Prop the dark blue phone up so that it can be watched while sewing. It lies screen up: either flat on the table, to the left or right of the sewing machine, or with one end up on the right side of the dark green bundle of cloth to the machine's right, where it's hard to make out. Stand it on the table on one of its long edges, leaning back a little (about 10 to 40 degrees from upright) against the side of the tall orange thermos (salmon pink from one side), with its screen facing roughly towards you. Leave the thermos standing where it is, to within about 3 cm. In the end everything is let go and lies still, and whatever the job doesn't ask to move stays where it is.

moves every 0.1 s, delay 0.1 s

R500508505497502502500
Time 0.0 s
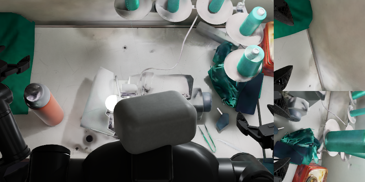C571 R589804339481559578597500524093e579761209 L394808393534560572592496461092e415792281

R500516510495504504500
R502534517490508506500e528526531
R505552519485512508500e528536544
R511561514485514507500
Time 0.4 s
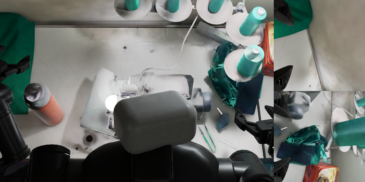C571 R590815342484568572599509513093e584769216 L394808393534560572592496461092e415792281

R516563509486516505500
R518557510488517501500
R518546518492517497500
R511526520497512497500e495517524
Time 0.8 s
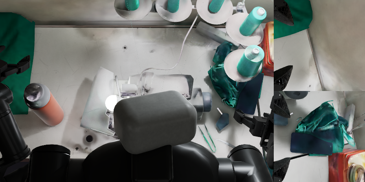C571 R599840346498580560598512487093e584782231 L394808393534560572592496461092e415792281

R504513518499507498500e504507516
R504505509500502498500
R499501504
hold
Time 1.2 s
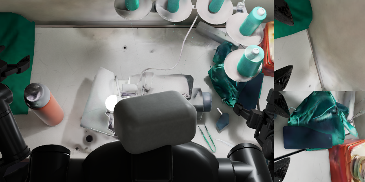C571 R601845351506581559597509478093e584786237 L394808393534560572592496461092e415792281

hold
hold
R501506502501501500500
R501511504504501500500
R500521506506500500500
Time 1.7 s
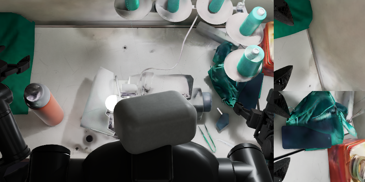C571 R602845352506579561597509478093e584786237 L394808393534560572592496461092e415792281

R500529505506500500500e507490488
R499530504e509494497
R498527503
R499516506
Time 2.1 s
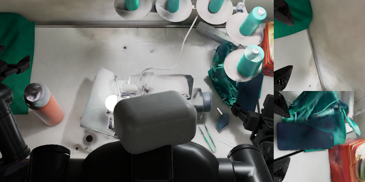C571 R602855355507575566597511478093e585783234 L394808393534560572592496461092e415792281

R499509505
R500504503e506498501
R500501501e506497500
hold
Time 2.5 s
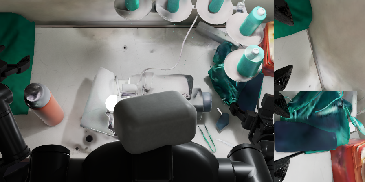C571 R602858357507575566597511478093e586784235 L394808393534560572592496461092e415792281

hold
hold
hold
R498502501501500500486
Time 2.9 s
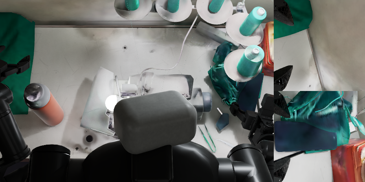C571 R602858357507575566597511478093e587784235 L394808393534560572592496461092e415792281

R497504502501500501486
R497505500500500501466
R499502501500500501472
R499500501500500500480
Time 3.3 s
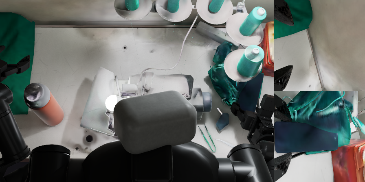C571 R601859357506575566597511478075e587784235 L394808393534560572592496461092e415792281

R500500500500500500483
R500500500500500500483
R500499500500500500483
R500497500
R500495499
R500489499e509494496
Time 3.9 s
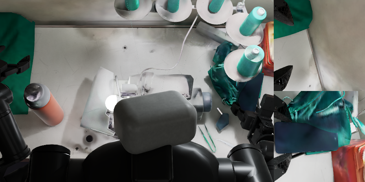C571 R601859357506575566597511478074e587783235 L394808393534560572592496461092e415792281

R500484498e510492495
R502478497
R502475496
R503476498
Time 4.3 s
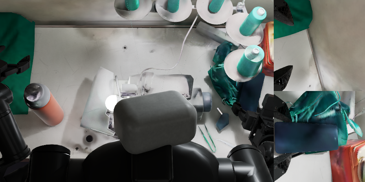C571 R601853355506575566597512478074e589781233 L394808393534560572592496461092e415792281

R502480499
R501489499
R501495501
hold
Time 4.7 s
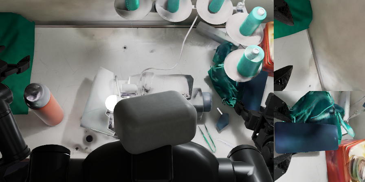C571 R601848354506575566597511478074e590780232 L394808393534560572592496461092e415792281

hold
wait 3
R497498495502499498490 L504494501500502501460
R495498488503499496490 L509488502501504502460
R487498470506497491490 L521474504503509504460
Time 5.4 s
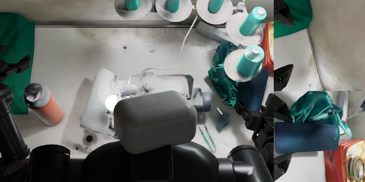C571 R602846354508573568597510479074e589778229 L395807393534560572591496460080e414792281

R483495459509495487490 L531465504503513505473
R476494449509493484490e493447449 L538460501504516506488
R477491448511492481490e497446459 L543462497505517506495
R478488454511492480490 L546468491505517506500
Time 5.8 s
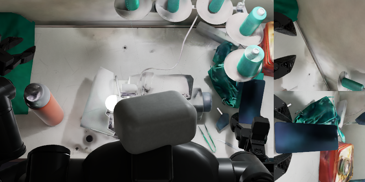C571 R597840341518558579598490485074e584764213 L408794393544559568582504444046e410789282

R482489458510493480490 L548471487505518506500e485492493
R487482470512493479490e504479491 L550478482504517505500e486493489
R489480477512493479490e511486498 L548482479504516505500
R489477486512492479490 L551487476504516504500
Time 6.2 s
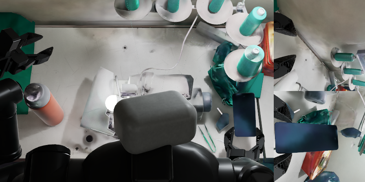C571 R591832328525535590591461490074e583752205 L427782386555558560566514426045e406787280

R491474491513493479490 L550488475505516503500
R492470498514493479490 L552491473505516502500e497499484
R492469502513493479490e509502505 L551494472505515502500e496498483
R492466508514493478490e511504507 L549497471505514503500
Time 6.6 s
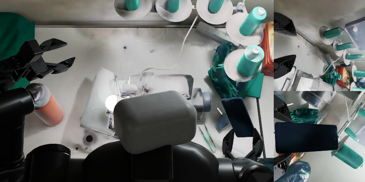C571 R587817326522507597573433488074e585752206 L449777374566556550546523414045e406788275

R489466511514493478490 L551497471505514502500
R487466514514494478490 L553497472505514501500
R486464517514493478490 L553498472505514500500
R482462519515493479490e508511510 L553498473506514500500
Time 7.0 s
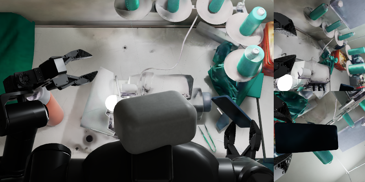C571 R581804332510483598549415480074e587755208 L469776363574554541528530409045e407789271

R480462521515493478490 L553498473506514500500e503501494
R473464522515493478490 L554498475506514500500
R471464522515493478490 L555498476506514500500
R465465521515493479490 L556495480508514500500
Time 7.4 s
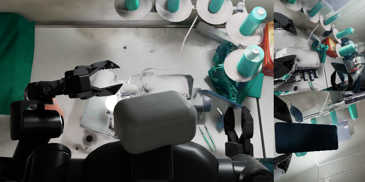C571 R572790341491464593522408467074e589760213 L489775353580550532512539409045e409789271

R461466521515493478490 L556492482508515499500
R460471519513493481490 L551491486508513499500
R462474516511494483490 L545492492507511499500
R471482511508496488490 L532494495505508500500
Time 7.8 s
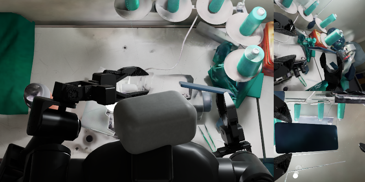C571 R558780348473456586501411454074e590767217 L507772347585546524499548412045e410790277

R481488506506497493490 L521495498503505500500e512504515
R491495503503499497490 L510497500502503500500e509504506
R497498501 L505499499
hold
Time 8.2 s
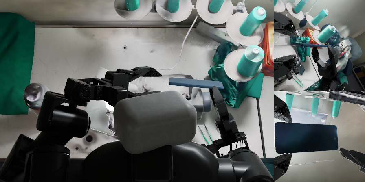C571 R552776351466453582494414449074e590770220 L514770346587545520493552415045e413791282

hold
hold
L509504503
L517508507
L524512508
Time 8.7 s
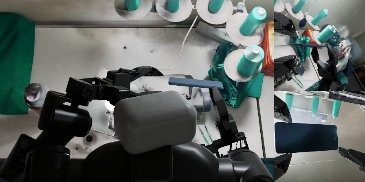C571 R552776351466453582494414449074e590770220 L516771347587545520493552415045e414791283

L528515507
L524512504
L517508502
L509504502500501500487
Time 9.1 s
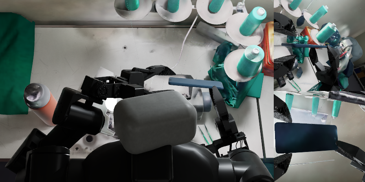C571 R552776351466453582494414449074e590770220 L525776349587545520493552415045e418792287

L504503501500501500487
L501501501500500500460
L501500500500500500464e505502498
L501500500500500500475e505502498
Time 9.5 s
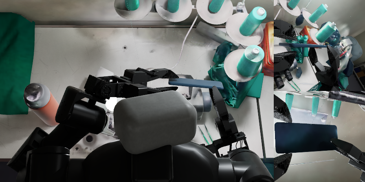C571 R552776351466453582494414449074e590770220 L527777350587545519492552415017e420793288

L500500500499500500492
L500500500499500500492
L500500500500500500492
hold
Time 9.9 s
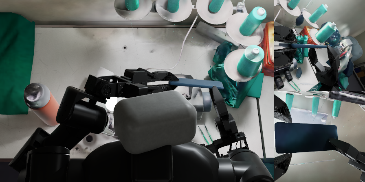C571 R552776351466453582494414449074e590770220 L527777350587545519492552415009e421793287

hold
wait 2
R500500500500500500519
R500500500500500500519
R500500500499500500517
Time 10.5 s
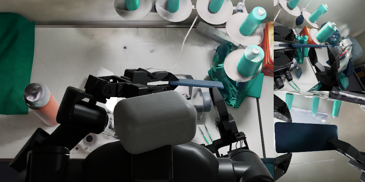C571 R552775351466453581494415448084e590770220 L527777350587545519492552415009e421793287

R500502500499500500509
R501502500
R501502500
hold
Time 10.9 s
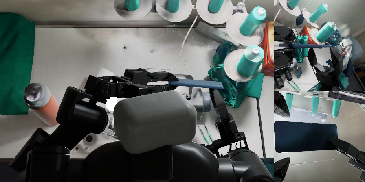C571 R552775351466453582494414449093e590769220 L527777350587545519492552415009e421793287

hold
R504505493
R508509485
R514518473 L492499496500499499492
R519523465 L484498493501497497492
R516521472 L464499486502493495492
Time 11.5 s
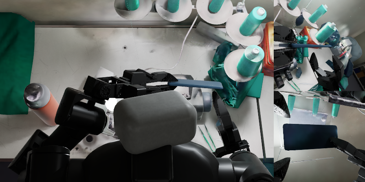C571 R555779342466452581495415448093e591766217 L525776349588544520494552415009e419793283

R510514482 L449500480502491493492
R505506491 L439503478500490493492
R502503497 L434506480499489493492e495468397
L432509481498489494492e510464406
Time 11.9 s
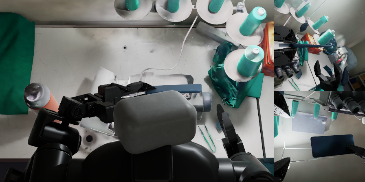C571 R558784336466453582495414449093e591762214 L507774342590532530508555417009e410787254

L431511483497489494492
L430515484496490495492
L430516485496491495492
L431517486495492494492
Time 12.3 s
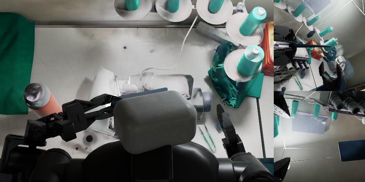C571 R559784336466453582494414449093e591762214 L481776335589524540523551417009e415774225

L432517486494493494492
L433519487493494495492e490482490
L434520487493495496492e484484495
L436524486491497496492
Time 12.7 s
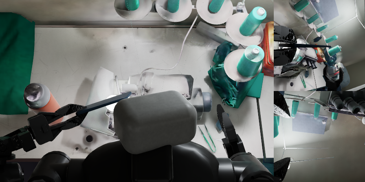C571 R559784336466453582494414449093e591762214 L455782330587519545534542416009e415768218

L437525488491497496492
L438529489489497497492
L439530490488497497492
L443535491486499497492
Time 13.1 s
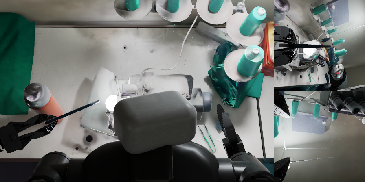C571 R559784336466453582494414449093e591762214 L431793325587521545539528412009e408765221

L446539492484500498492
L453546493481500499492
L459551494479501500492
L471558494477502502492
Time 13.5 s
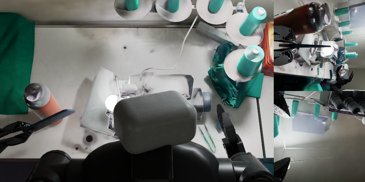C571 R559784336466453582494414449093e591762214 L409812322587532537538502408009e397764231

L480561496475503503492e469492534
L494557497476503503492e472491531
L502552497478504504492
L506535497485503503492
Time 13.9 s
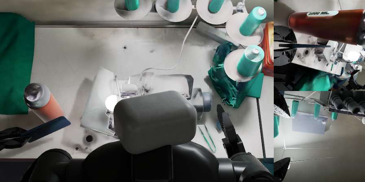C571 R559784336466453582494414449093e591762214 L404833321586546523537477410009e388763242

L505521499491502502492
L503509500496501501492
L501502500
hold
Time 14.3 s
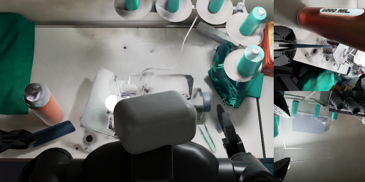C571 R559784336466453582494414449093e591762214 L406841320585551516536468412009e386763247

hold
L501505503501500499492
L503511506501500498492
L503517509500499497492
L501520511
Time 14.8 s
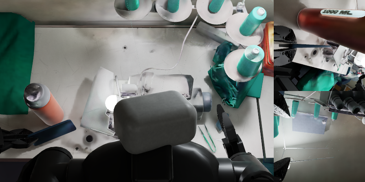C571 R559784336466453582494414449093e591762214 L406844322585549517535469412009e387766249

L500515509
L499509507
L499505503
L499504502e496497506
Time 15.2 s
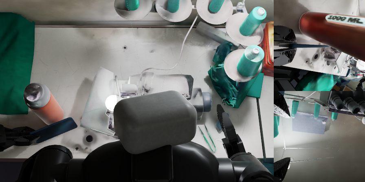C571 R559784336466453582494414449093e591762214 L406849325586548517535468412009e388770254

Le495496504
hold
hold
hold
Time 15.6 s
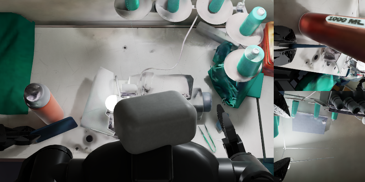C571 R559784336466453582494414449093e591762214 L406849326586548517535468412009e388770256

L500501499500500500524
L500501499500500500524
L500500499500500500521
L501500500500500500509
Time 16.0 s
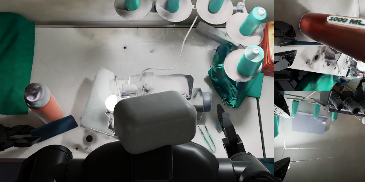C571 R559784336466453582494414449093e591762214 L406850326586548517535468412026e388770256

hold
hold
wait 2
L495496499
L489493497
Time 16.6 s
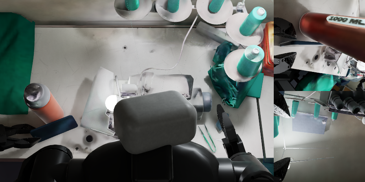C571 R559784336466453582494414449093e591762214 L406850325586548517535468412032e387769256

L477482495
L469475494
L467473494
L470475494
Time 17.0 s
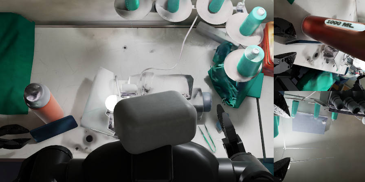C571 R559784336466453582494414449093e591762214 L398842323586548517535468412032e385765256

L479482496e488482503
L486489498e489484505
L494497496
L498500497
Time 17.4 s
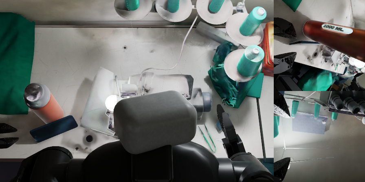C571 R559784336466453582494414449093e591762214 L390836323586548517535469412032e381760256

hold
hold
hold
hold
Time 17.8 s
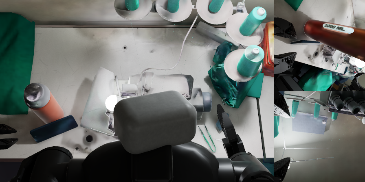C571 R559784336466453582494414449093e591762214 L390836322586548517535468412032e381759256

hold
hold
hold
hold
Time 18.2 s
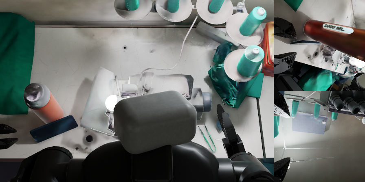C571 R559784336466453582494414449093e591762214 L390836322586548517535468412032e381759256

hold
hold
hold
hold
